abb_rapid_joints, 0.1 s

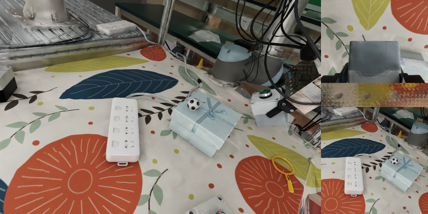R joints 38 -102 110 -89 -104 -66, 245 232 137, 2 -30 -95, 96 26 -6, 70. Camera 754 252 368, -65 -46 -61, -69 69 21
MoveAbsJ [38.4,-102.0,110.0,-88.7,-103.6,-65.7], vmax, fine, tool0;
g_MoveTo 69.6;

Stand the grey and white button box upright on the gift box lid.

MoveAbsJ [42.8,-92.8,104.2,-81.7,-115.7,-55.0], vmax, fine, tool0;
g_MoveTo 29.0;
